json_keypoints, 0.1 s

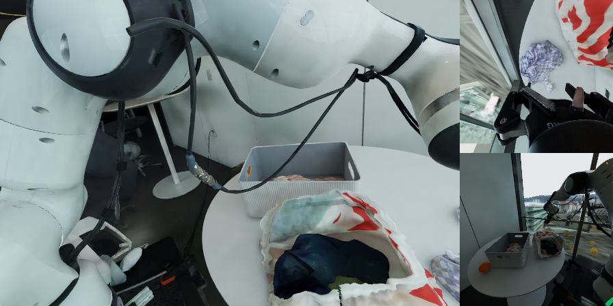R 703 -338 199, 41 8 -91, -19 98 0, 88. Camera 188 -392 556, 36 85 -40, 87 -46 -20
{"arm": {"points": [653.9, -347.0, 308.1, 713.4, -390.8, 199.3, 693.4, -284.6, 199.2]}}

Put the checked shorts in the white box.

{"arm": {"points": [662.9, -366.7, 302.7, 725.5, -407.6, 194.5, 701.0, -302.8, 194.3]}}
